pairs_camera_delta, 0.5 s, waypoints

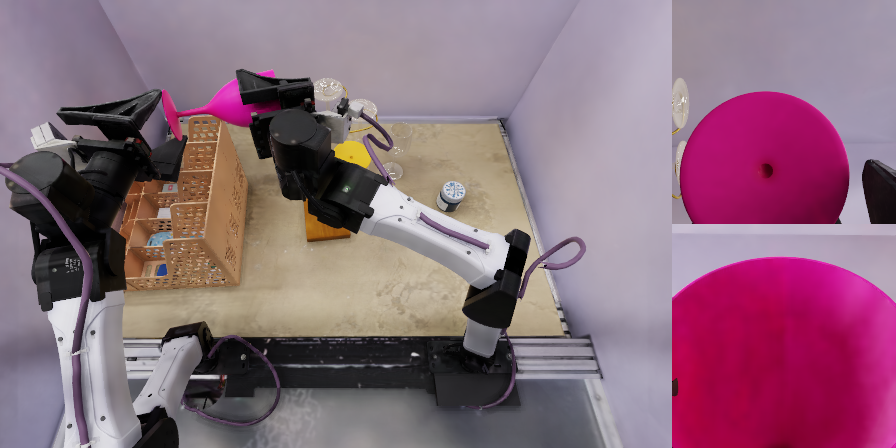R -134 -204 553, -28 -84 46, -1 48 88, 79. L -264 -158 523, 13 -88 47, 0 -47 -88, 87. Camera 859, 0 -48 -88

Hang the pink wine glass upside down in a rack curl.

R: grip=-13 | L: position x=+2 y=-4 z=+2 rotation rx=+0.0 ry=-1.1 rz=-1.0
